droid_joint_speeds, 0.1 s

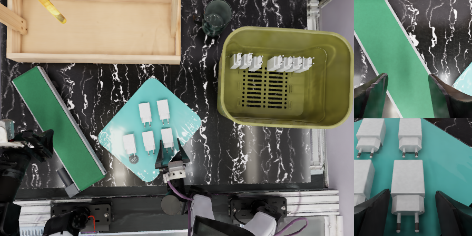R joints 76 129 34 81 68 12, 238 0 21, 99 12 -9, 13 -99 2, 56. L joints 15 55 40 -21 12 9, 291 355 169, 81 0 -59, 0 -100 0, 51. Camera 313 0 741, 1 -4 -100, -2 -100 4

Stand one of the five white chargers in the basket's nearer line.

[0.00, 0.00, 0.00, 0.00, 0.00, 0.00, 0.36, 0.00, 0.00, 0.00, 0.00, 0.00, 0.00, 0.42]
